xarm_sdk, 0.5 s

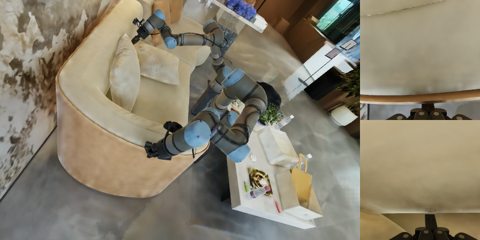R 849 35 593, 40 40 -82, 2 -90 -43, 0. L 525 827 654, 22 -18 -96, -98 -1 -22, 0. Camera 666 1246 1328, -25 -69 -68, -89 -10 44
right.set_servo_cartesian([848.7, 35.0, 593.3, -152.2, -21.8, -9.6])
right.set_gripper_position(0)
left.set_servo_cartesian([525.2, 827.1, 654.4, -167.0, -10.5, -91.7])
left.set_gripper_position(3)

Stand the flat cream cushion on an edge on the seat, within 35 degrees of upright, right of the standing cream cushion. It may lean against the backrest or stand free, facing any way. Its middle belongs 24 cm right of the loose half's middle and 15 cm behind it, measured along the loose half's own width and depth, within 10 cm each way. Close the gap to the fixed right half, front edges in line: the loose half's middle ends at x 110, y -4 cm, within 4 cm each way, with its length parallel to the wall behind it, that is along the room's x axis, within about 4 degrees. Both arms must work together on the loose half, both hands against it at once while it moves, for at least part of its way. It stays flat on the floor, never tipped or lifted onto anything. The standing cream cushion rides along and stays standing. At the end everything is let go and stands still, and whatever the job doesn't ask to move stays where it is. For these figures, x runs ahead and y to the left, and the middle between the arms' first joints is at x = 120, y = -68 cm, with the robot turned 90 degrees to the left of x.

right.set_servo_cartesian([837.8, 29.1, 604.8, -152.2, -21.7, -9.6])
right.set_gripper_position(2)
left.set_servo_cartesian([515.7, 831.5, 667.9, -167.0, -10.5, -91.7])
left.set_gripper_position(0)
